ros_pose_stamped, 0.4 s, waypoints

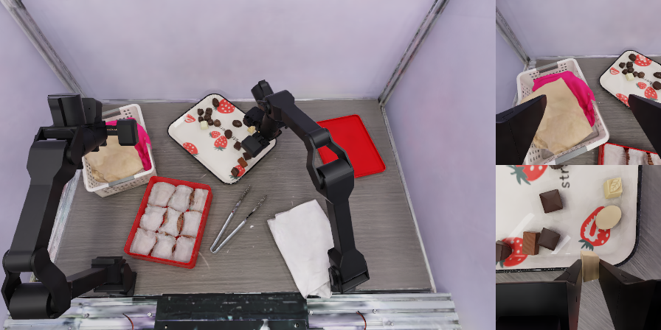R 434 -106 72, 14 14 -98, 71 -71 0, 13. L 353 309 284, 76 2 -65, 0 -100 -3, 86. Camera -115 -48 920, 48 0 -88, -1 -100 0
right_pose: {position: {x: 0.4337, y: -0.1058, z: 0.0721}, orientation: {x: -0.919, y: -0.382, z: -0.089, w: 0.036}}
right_gripper: {position: 0.0129}
left_pose: {position: {x: 0.3534, y: 0.3088, z: 0.2841}, orientation: {x: -0.909, y: 0.006, z: -0.417, w: 0.012}}
left_gripper: {position: 0.0857}

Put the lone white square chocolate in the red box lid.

right_pose: {position: {x: 0.4634, y: -0.2304, z: 0.0700}, orientation: {x: -0.967, y: -0.235, z: -0.097, w: 0.024}}
right_gripper: {position: 0.0054}
left_pose: {position: {x: 0.3533, y: 0.3087, z: 0.2841}, orientation: {x: -0.909, y: 0.006, z: -0.417, w: 0.011}}
left_gripper: {position: 0.0860}
